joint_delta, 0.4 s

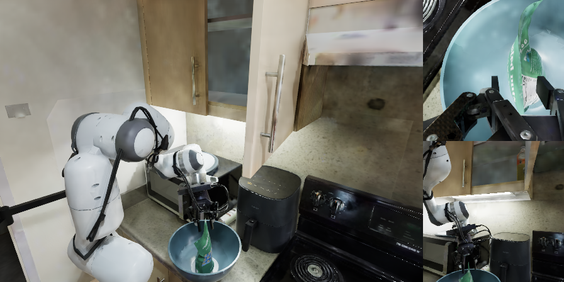R joints 11 -4 1 -136 -25 106 -2, 384 -21 183, -30 -47 -83, -51 81 -28, 48. Camera -225 -515 836, 75 57 -33, 61 -79 0

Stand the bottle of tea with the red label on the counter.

R504390502526497455525499
